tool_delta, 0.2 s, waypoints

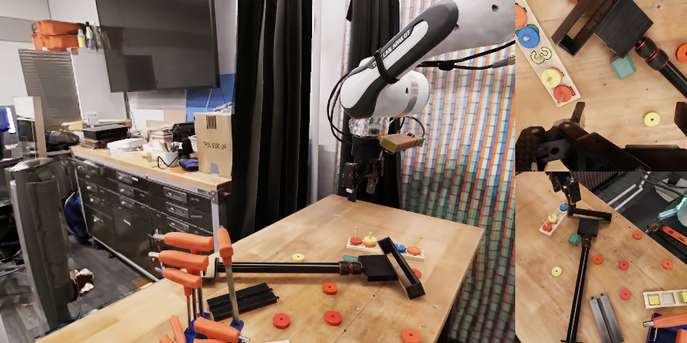R 265 271 749, -1 100 3, -76 1 -65, 79. Camera 475, -1 25 97, 100 2 0

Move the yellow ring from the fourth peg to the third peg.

R476420533500499498500
